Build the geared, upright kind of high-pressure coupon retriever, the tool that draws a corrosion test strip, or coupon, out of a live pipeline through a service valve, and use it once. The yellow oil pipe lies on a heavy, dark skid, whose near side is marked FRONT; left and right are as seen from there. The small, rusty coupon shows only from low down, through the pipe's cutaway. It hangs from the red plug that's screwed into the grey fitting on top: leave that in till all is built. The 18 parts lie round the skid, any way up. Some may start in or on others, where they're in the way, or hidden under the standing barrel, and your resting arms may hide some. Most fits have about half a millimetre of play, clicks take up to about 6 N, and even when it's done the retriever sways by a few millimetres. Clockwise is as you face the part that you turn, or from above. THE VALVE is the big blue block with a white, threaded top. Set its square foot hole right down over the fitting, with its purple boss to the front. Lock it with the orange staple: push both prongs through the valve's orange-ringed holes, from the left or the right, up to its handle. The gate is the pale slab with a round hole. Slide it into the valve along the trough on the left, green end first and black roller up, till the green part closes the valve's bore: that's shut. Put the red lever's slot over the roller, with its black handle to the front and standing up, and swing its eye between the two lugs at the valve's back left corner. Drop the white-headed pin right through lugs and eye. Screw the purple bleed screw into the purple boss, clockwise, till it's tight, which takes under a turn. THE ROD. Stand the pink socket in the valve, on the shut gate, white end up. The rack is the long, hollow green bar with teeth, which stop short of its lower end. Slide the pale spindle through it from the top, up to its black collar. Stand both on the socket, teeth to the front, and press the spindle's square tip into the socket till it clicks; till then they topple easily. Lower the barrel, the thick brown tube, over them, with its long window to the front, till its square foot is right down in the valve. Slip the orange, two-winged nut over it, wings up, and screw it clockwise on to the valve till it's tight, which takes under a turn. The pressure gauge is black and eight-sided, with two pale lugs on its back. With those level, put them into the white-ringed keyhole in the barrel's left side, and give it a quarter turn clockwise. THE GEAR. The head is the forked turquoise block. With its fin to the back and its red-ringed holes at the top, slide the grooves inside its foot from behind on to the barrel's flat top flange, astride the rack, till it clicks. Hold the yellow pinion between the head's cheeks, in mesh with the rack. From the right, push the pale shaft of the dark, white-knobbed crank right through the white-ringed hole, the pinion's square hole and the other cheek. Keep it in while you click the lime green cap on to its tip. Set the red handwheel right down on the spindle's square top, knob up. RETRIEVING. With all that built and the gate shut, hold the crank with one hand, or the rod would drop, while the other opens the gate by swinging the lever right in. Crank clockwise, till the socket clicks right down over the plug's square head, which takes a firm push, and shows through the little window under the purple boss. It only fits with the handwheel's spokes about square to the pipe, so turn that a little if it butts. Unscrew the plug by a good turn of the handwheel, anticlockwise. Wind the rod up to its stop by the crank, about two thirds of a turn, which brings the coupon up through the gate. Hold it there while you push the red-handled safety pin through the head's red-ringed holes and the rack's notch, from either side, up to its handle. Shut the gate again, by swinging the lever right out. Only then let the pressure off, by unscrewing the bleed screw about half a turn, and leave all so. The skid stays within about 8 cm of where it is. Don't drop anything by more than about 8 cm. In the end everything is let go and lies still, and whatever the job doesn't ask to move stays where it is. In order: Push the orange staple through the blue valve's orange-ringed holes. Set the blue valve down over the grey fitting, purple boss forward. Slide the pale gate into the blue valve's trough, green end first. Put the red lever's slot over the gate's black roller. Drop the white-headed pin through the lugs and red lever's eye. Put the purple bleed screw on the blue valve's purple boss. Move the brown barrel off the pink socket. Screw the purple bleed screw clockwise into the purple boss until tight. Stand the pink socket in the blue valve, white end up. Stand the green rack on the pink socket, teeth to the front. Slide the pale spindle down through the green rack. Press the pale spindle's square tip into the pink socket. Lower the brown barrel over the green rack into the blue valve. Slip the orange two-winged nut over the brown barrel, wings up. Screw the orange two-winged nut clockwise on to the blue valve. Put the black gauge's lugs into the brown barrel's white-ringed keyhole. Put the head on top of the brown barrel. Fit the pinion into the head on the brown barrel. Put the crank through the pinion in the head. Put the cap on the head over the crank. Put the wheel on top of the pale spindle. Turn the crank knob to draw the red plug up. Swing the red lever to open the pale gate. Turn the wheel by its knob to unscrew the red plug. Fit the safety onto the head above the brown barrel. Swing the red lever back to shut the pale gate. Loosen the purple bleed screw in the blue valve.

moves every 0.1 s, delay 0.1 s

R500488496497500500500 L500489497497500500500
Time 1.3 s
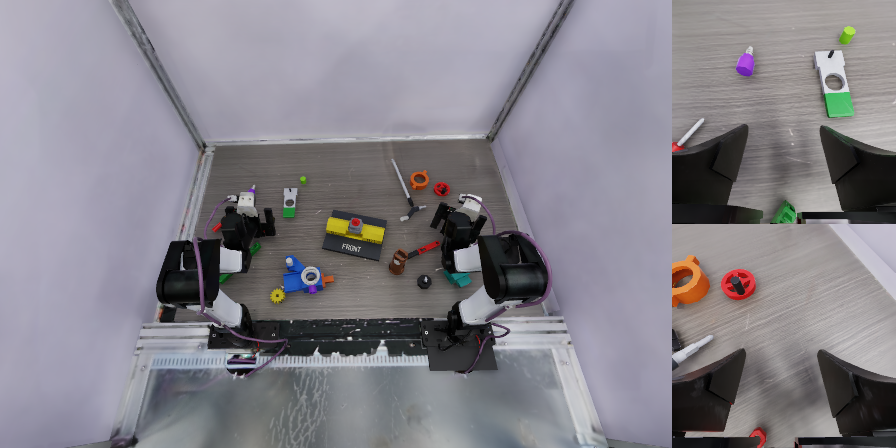C560 R591731384540534585591498458089 L426729389511536593599496490090

R500475492493500500500 L500478493494500500500
R500456494494500500500 L500460494495500500500
R500440500 L500443501
R482442495496489498494 L508454484495508501500
R464452484491477496494 L517473461488515503495
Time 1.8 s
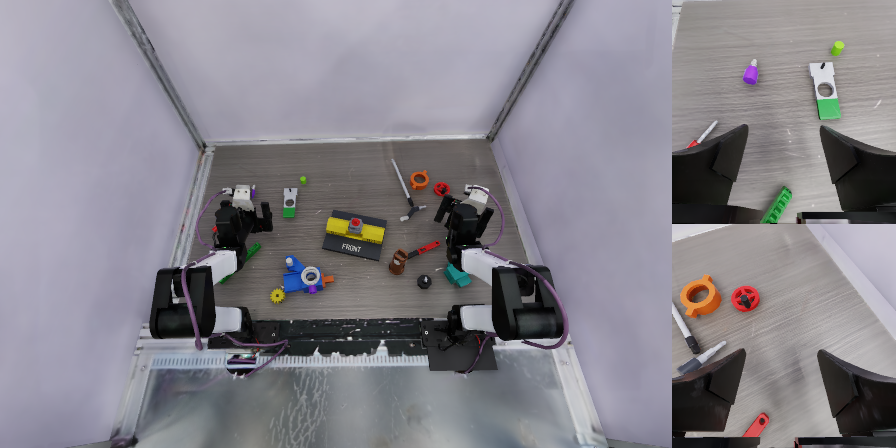C560 R591717383539534585591498459089 L426716388511537592599496490090

R446463474488466494489 L524493438484522505492
R434465471488459493493 L528500429483527507493
R430474470489456492489 L530505427484529507493
R429483468488455491494 L531511425483530507495
R429491466489454491490 L530514430484528506493
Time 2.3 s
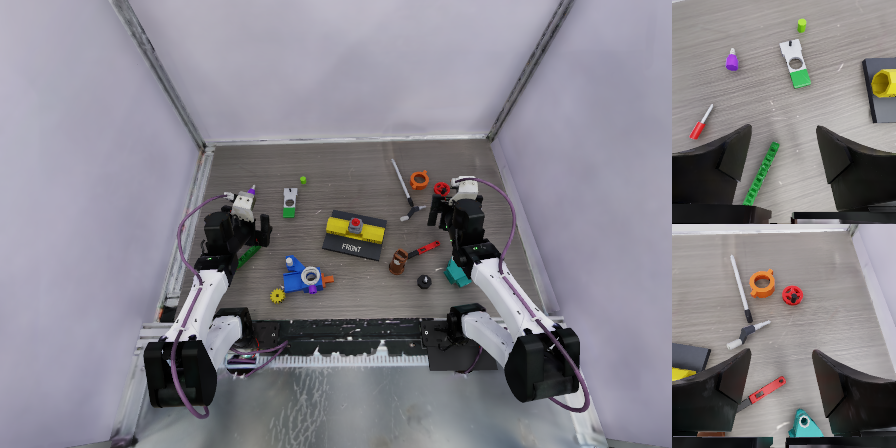C560 R571701375506539592600492497074 L433709369527547584595500470080

R429493466490454491494 L528513435485526505500
R429494466492454492489 L525511445487523504500
R429494466494454493493 L521510452488520503500
R429497467495454494489 L520503458492518503500
R429500467495454494494 L520496462495518502500
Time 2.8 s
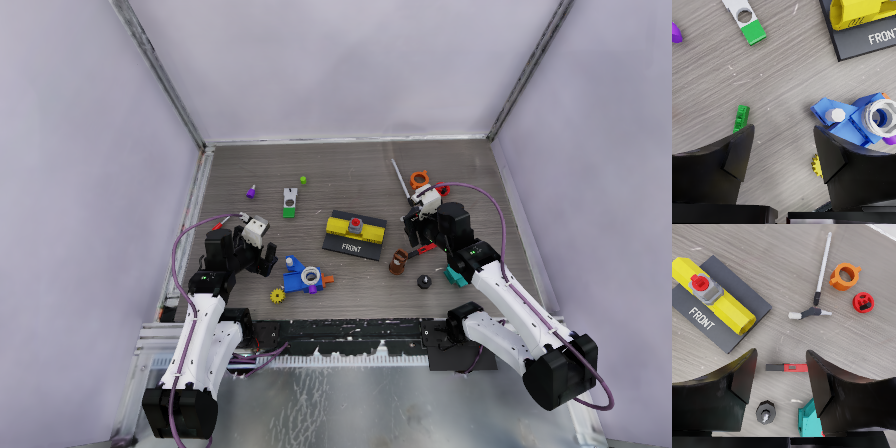C560 R545702362462552577585487550060 L440714348541561568585500448075

R429506467495454494490 L516492474498514501500
R429507466495454495493 L510491485499510500500
R429510467496454496489 L506492493500506499500
R429513468497454497493 L505491497501505499500
R431518469498455498490 L506489499502504499500
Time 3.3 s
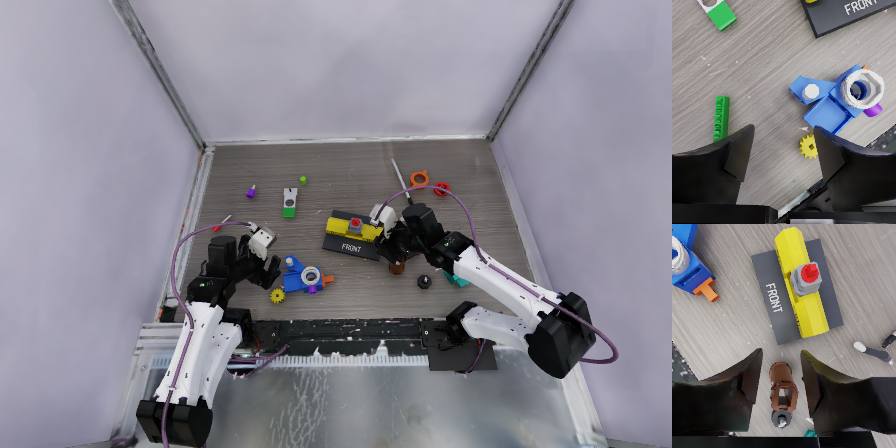C560 R521710349435564540546491589046 L443715340546565560580499440075

R431521471498456500494 L506489500503504498500
R435523476499461502495 L505490500503504498500
R438524480500464504500 L503494500502503499500
R448524484500471505500 L502497499
R455525486500475505500
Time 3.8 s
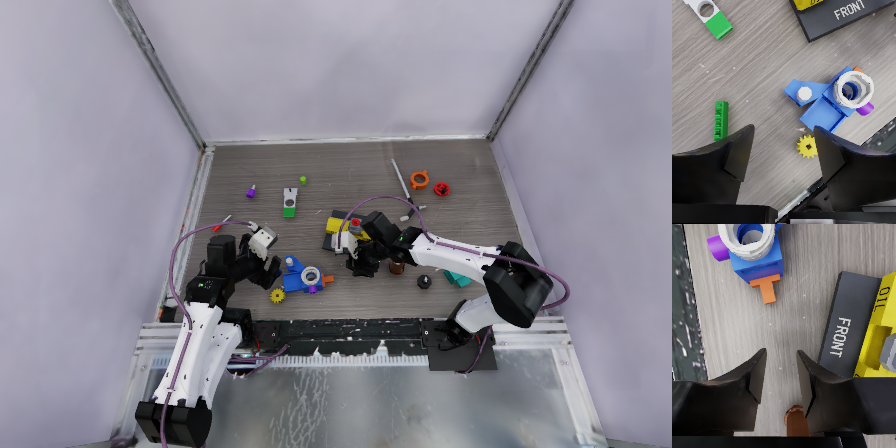C560 R501727337431573500501501600038 L445713340550564559577499436075

R467511493501483506500
R474498498503489507500
R480486502504493508500
R481483503504494508500
R483484502503495507500
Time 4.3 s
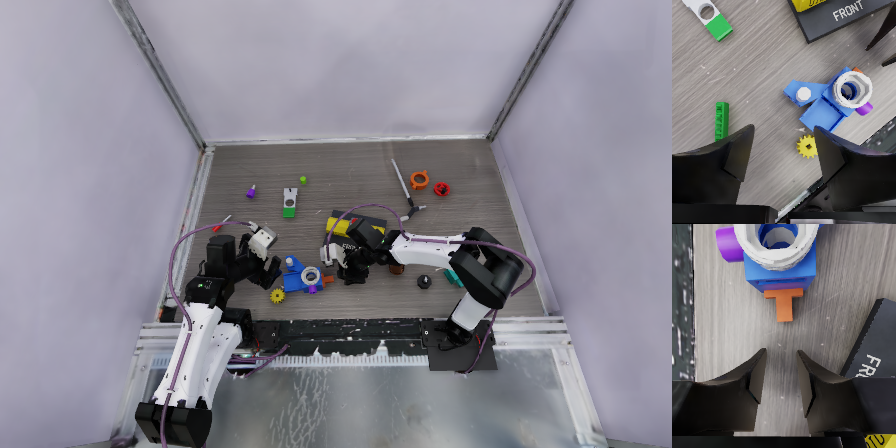C560 R496735334433573489487503599038 L445712340550563559577499436075

R484485501502495507500
R487487500502496505500
R492492499501497503500
R497497499
hold
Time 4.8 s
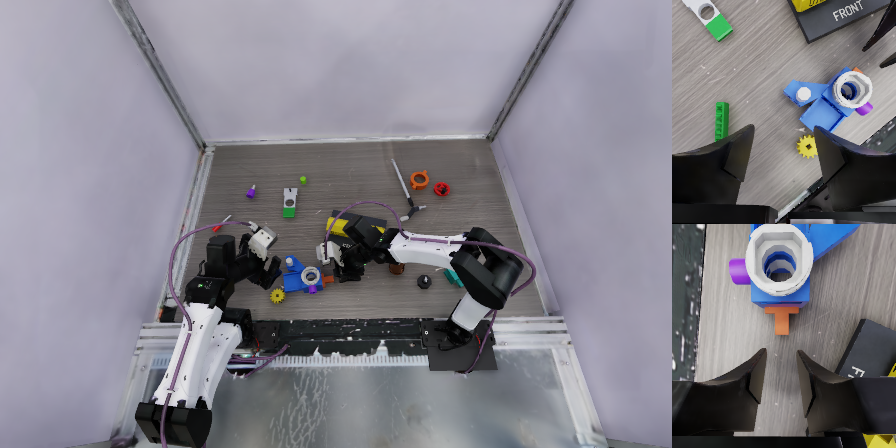C560 R491731335429570488483500598038 L445712340550563559577499436075

hold
R502501500
R502501500
R502501500
R502501500
R502501500
R502501500
R502501500
R502501500
R498503500
R494505501500501500500
R491507501
R488509500
R486510501501502501500
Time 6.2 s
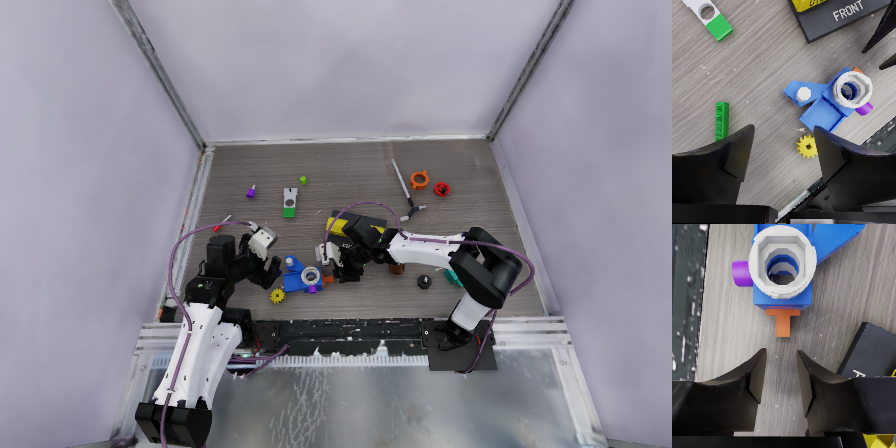C560 R491732334429570487481500598038 L445712340550563559577499436075

R485509502502502501500
R486509504502503502500
R487509504502503501500
R488508504501503501500
R489509503
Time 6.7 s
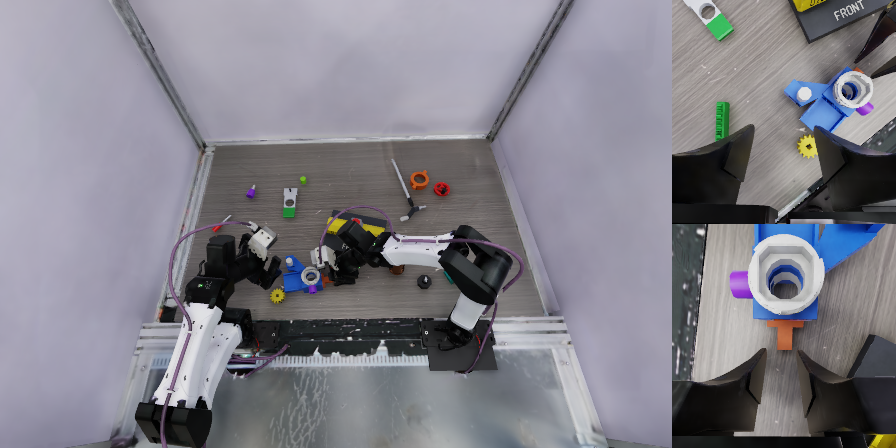C560 R487735333429569486481500598038 L445712340549563559577500436075

R490509503
R489508503
R491506504
R493504504
R494502505
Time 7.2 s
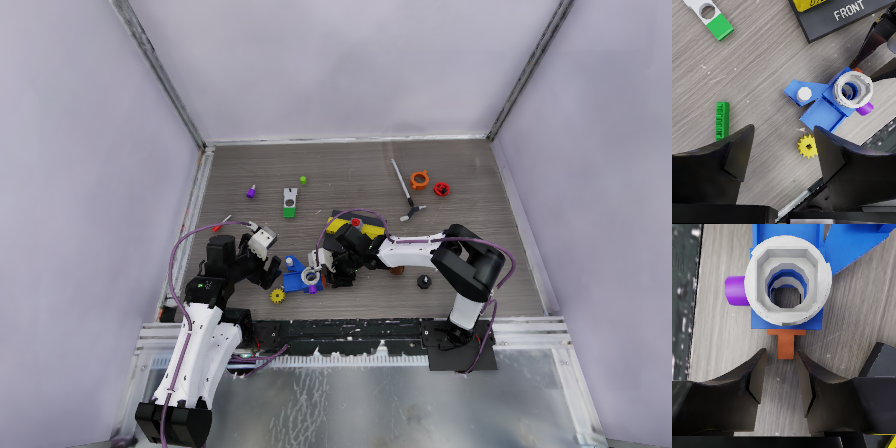C560 R485738333429569486481500598038 L445712340549563559577500436075

R495502504
R495502504
R495502504
R496502503
R498501503
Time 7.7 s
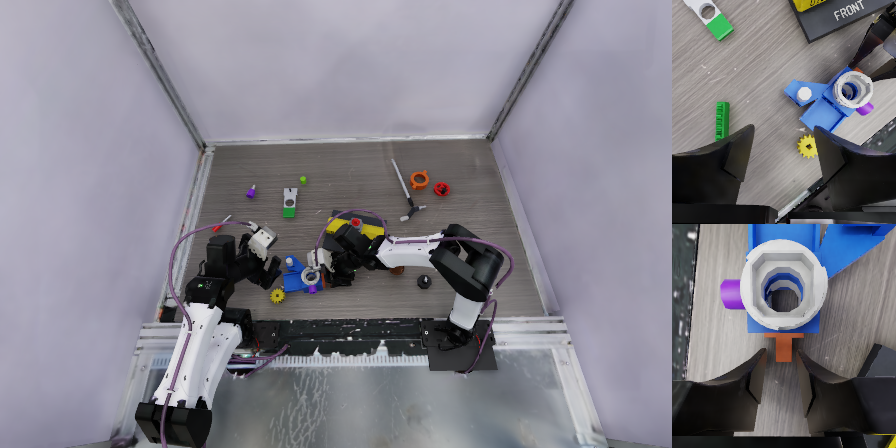C560 R484738333429569487482500598038 L445712340549563559577500436075

R499500502
hold
hold
hold
hold
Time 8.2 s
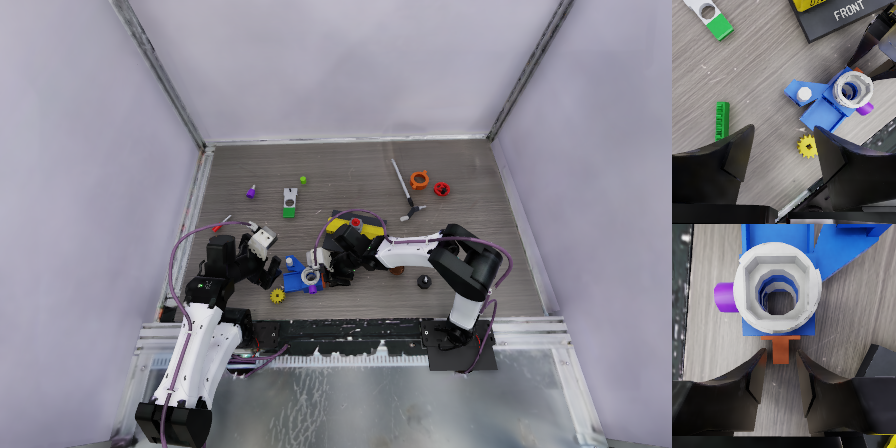C560 R484738334428569489483499599038 L445712340549563559577500436075

R500500499500499499462
R500500499500499499462
R500500499500499499475
R501501499500499499483
R502501499500499499483
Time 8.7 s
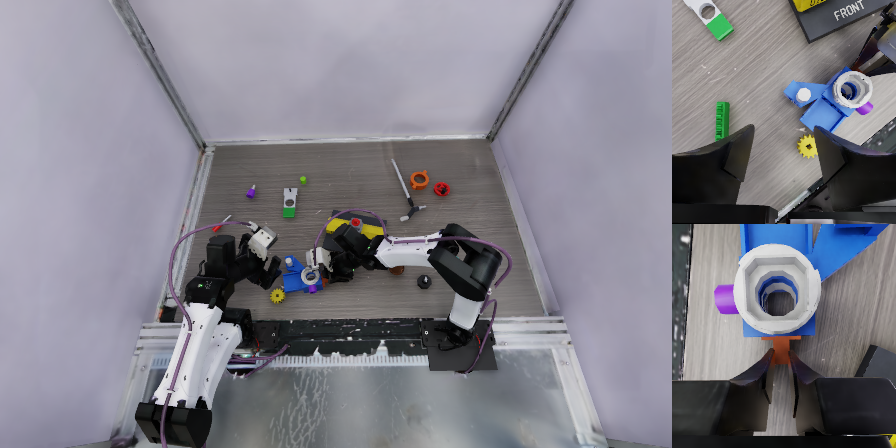C560 R484738334428569489483499599017 L445712340549563559577500436075

R502501499500499499483
R505501499
R508501500
R512501500
R517501501
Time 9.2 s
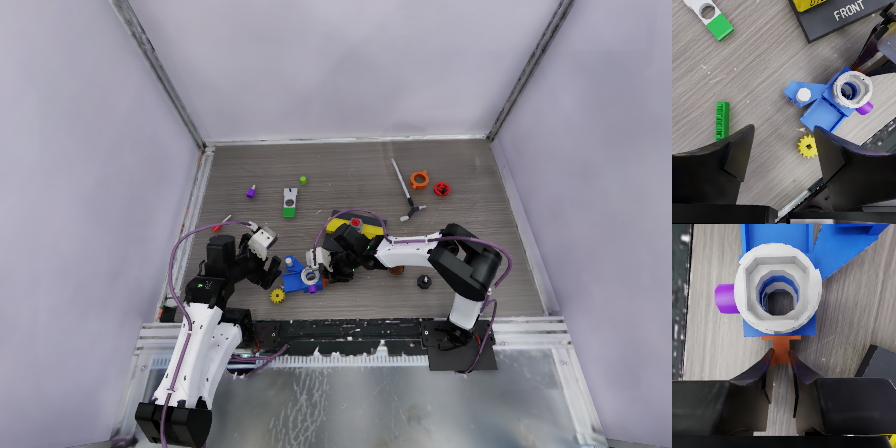C560 R484738334429569489483499599017 L445712340549563559577500436075

R524501501
R531501500
R536501500
R537501500
R528501498
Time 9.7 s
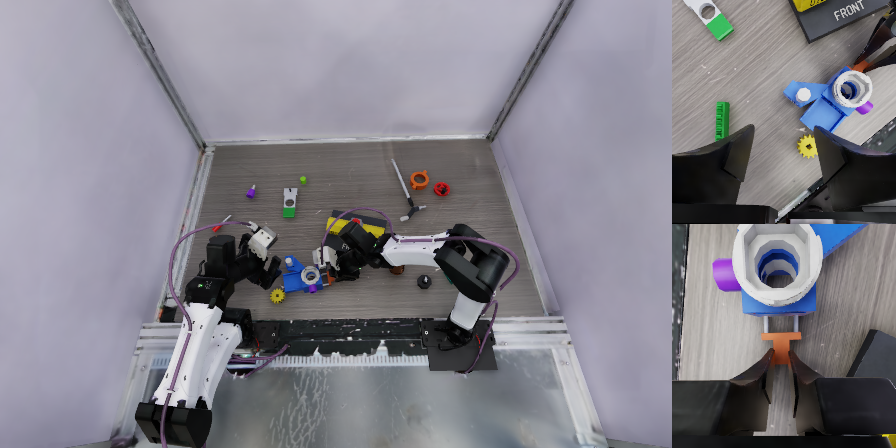C560 R488738335429569489483498598017 L445712340549563559577500436075

R525501498
R523501497
R525501496
R522501496
R519501495
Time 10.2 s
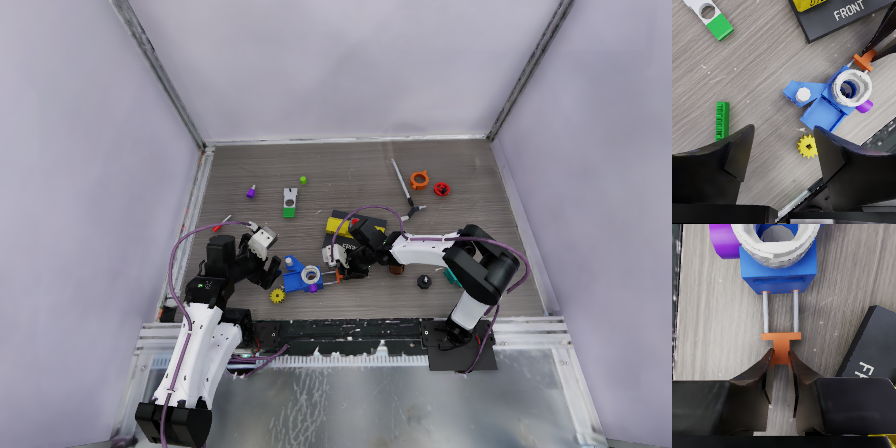C560 R496738337429570489483498598017 L445712340549563559577500436075

R517501495
R518501495
R520501495
R520501496
R517501495
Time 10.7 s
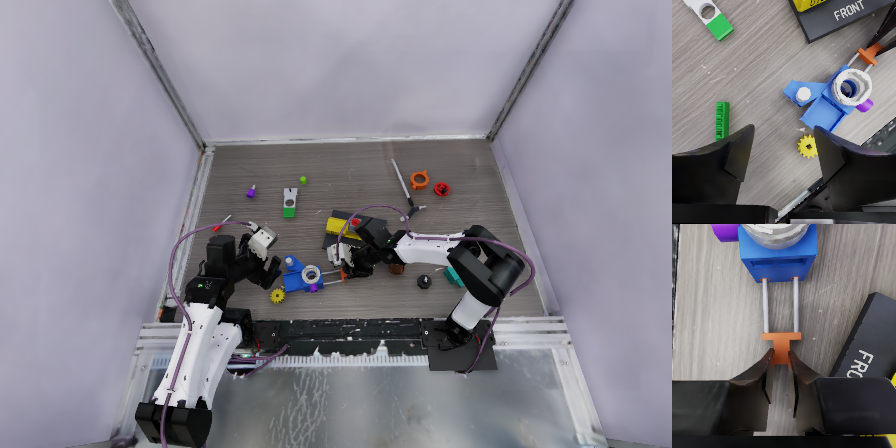C560 R498738338429570489482498598017 L445712340549563559577500436075

R514501493
R511501491
R510501490497499501490
R509500491497499501490
R509500491497499501490
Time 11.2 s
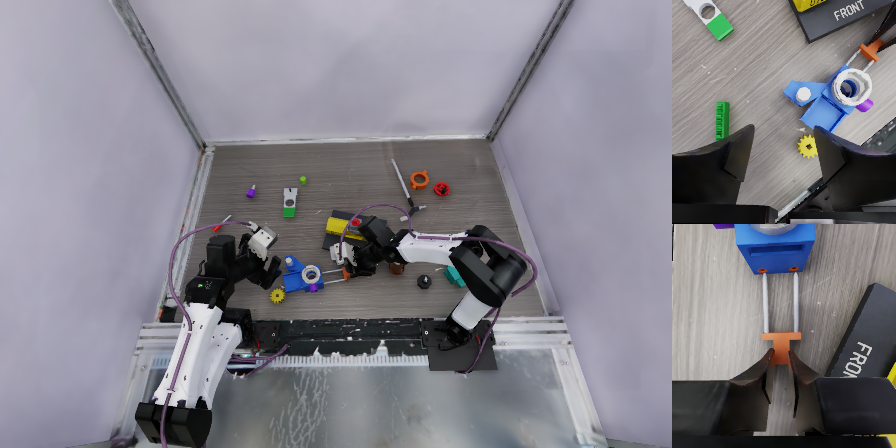C560 R501738338430570490483497598017 L445712340549563559577500436075

R507500493
R504500495
R501501497
hold
hold
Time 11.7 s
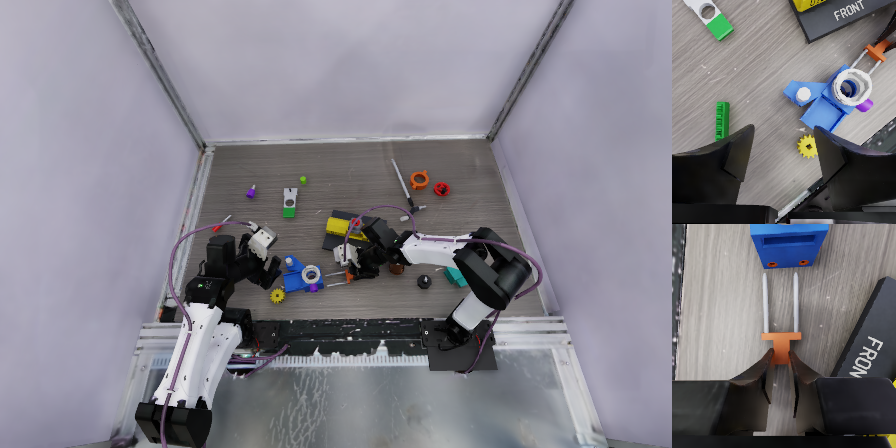C560 R503738336429569487482499598017 L445712340549563559577500436075

hold
hold
R505488500 L501505493487488501500
R509476499 L502511485474477502500
R511464505500503501490 L505510480468469506500
R508457512500505504490 L502504480468463510500
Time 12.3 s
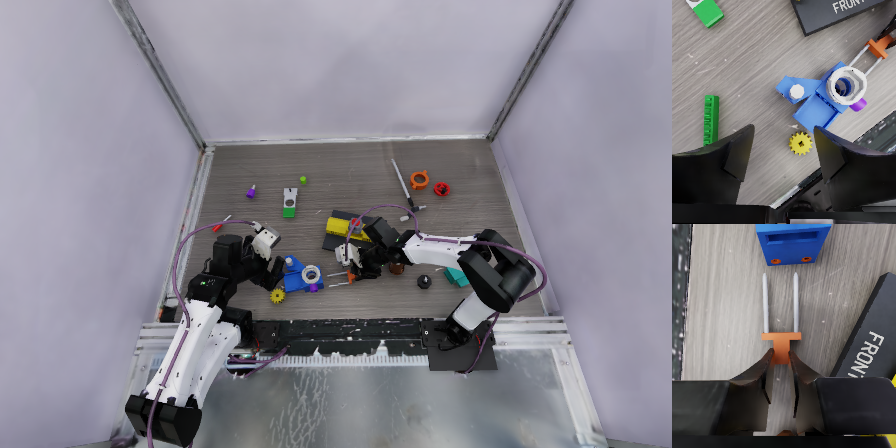C560 R505736335429570487482500598017 L447715337546571554580493441075

R508453525499510507490 L499496484479460515500
R510452533499513509490 L497490488487458517500
R517452540498517512490 L498486493499459518500
R522452543499520514490 L498483499508460517500
R528455545499522516490 L504482505519464513500
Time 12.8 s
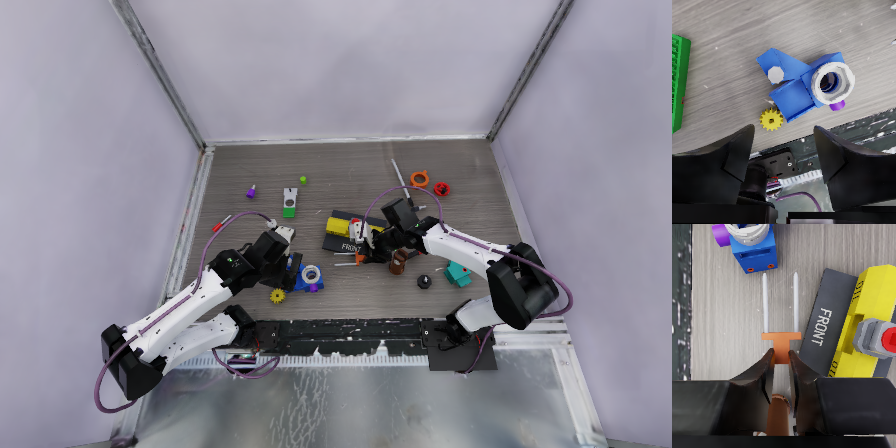C560 R511721346422563499498498600017 L454714329518588543595495471075

R531457546500522517490 L509479509528468509500
R535460545502522518490 L517481510536475502500
R538462544504522518490 L524484509540482498500
R539466538506520517490 L527493507539488492500
R540472531506518516490 L528501506536492489500
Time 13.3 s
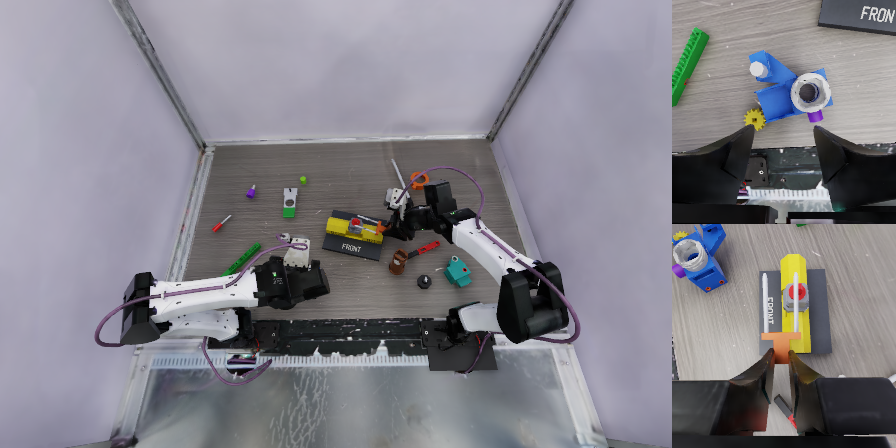C560 R527708363416548527529499596017 L464713325500575566599508491075

R537478523505515513490 L518508507530495490500
R535479519505514512490 L511512507524497492500
R521483513504509508490 L504506509517498495500
R508488508503504506490 L501498510513498496500
R498492504502500503490 L499492510510498498500
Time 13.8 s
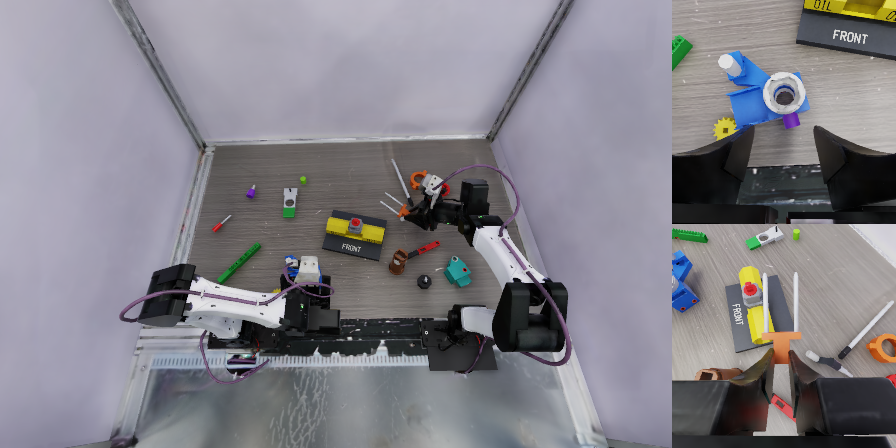C560 R542702371419536546549498587017 L471719324504558582600501494075

R496496503 L497492509509499501500
R497498503 L495493508508499503500
R497498503 L494493508508500503500
R498498503 L494494507507500504500
R498499502 L494495505505500504500
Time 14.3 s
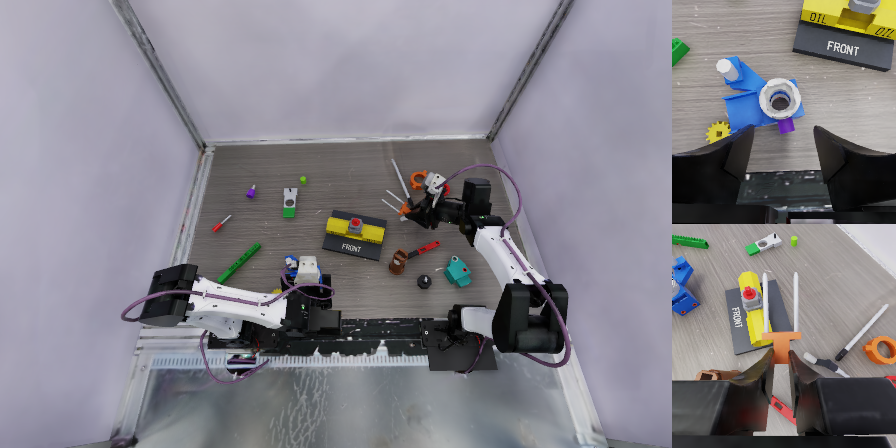C560 R542700372418533547549498587017 L472718325505553585600496496075

R498500502 L494497503503500503500
R498501501 L496499501
L498500500
hold
hold
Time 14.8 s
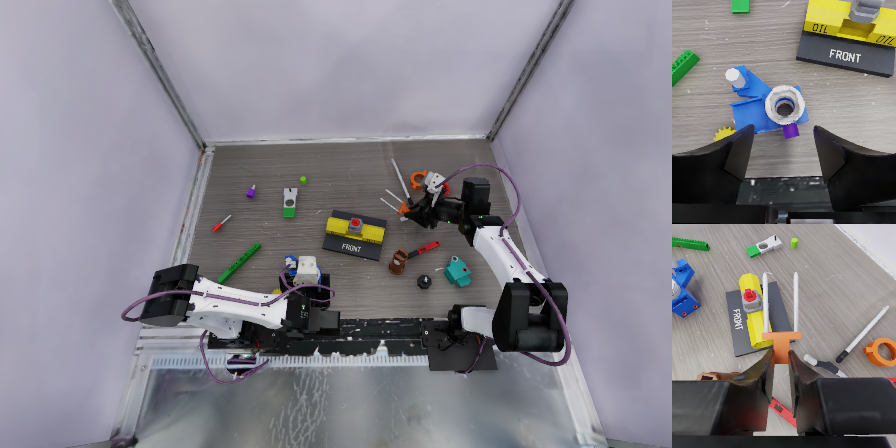C560 R542700372418532547549498587017 L471717327504549587600499496075

hold
L501503501
L502504503499501500500
L503505505
L505504506
L505503507
L505502508499500497500
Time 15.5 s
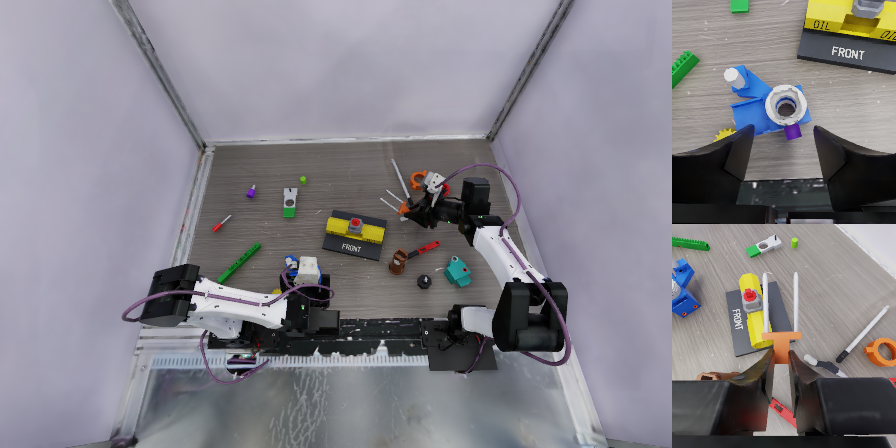C560 R542700372418532547549498587017 L471719327504550587600502495075

L505503508499501497500
L505503508499501497500
L506503508499501497500
L507502508498501497500
L507502508498500497500
